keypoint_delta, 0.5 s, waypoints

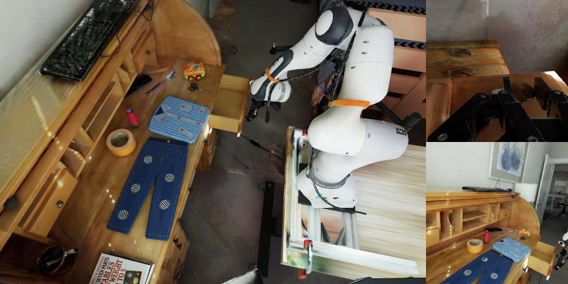R 200 1079 839, -29 95 -11, -20 -18 -96, 34. Camera 1109, 0 85 53, 100 0 0

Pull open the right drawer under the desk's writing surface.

R606504470501496468515508532
